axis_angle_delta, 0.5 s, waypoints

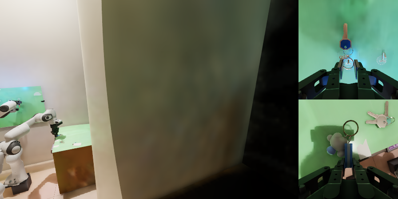R 440 187 646, 6 -9 -99, -36 -93 6, 13. L 56 456 1049, -1 100 0, -100 -1 0, 22. Camera 803 -1714 1476, 41 88 -24, 91 -42 0

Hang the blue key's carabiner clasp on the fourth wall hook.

right position: 0.0 -0.3 0.0; rotation: -0.97 0.16 -0.20 0.8; gripper: 0.0
left position: 0.0 0.0 0.2; rotation: -0.77 0.36 -0.53 1.2; gripper: 0.0
